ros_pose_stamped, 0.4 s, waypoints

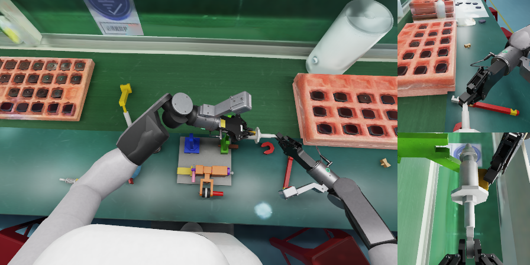R 371 -293 172, 71 70 0, 0 -1 100, 10. L 373 -188 204, -1 -85 -53, -100 0 2, 7. Camera 142 -32 841, 33 1 -94, 4 -100 0
right_pose: {position: {x: 0.3712, y: -0.2925, z: 0.1722}, orientation: {x: 0.274, y: 0.650, z: 0.654, w: 0.272}}
right_gripper: {position: 0.0097}
left_pose: {position: {x: 0.3730, y: -0.1877, z: 0.2036}, orientation: {x: 0.620, y: -0.616, z: 0.338, w: 0.348}}
left_gripper: {position: 0.0072}

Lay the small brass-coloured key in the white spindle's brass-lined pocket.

right_pose: {position: {x: 0.3713, y: -0.2922, z: 0.1726}, orientation: {x: 0.274, y: 0.650, z: 0.655, w: 0.271}}
right_gripper: {position: 0.0000}
left_pose: {position: {x: 0.3712, y: -0.1867, z: 0.2120}, orientation: {x: 0.621, y: -0.616, z: 0.337, w: 0.348}}
left_gripper: {position: 0.0000}
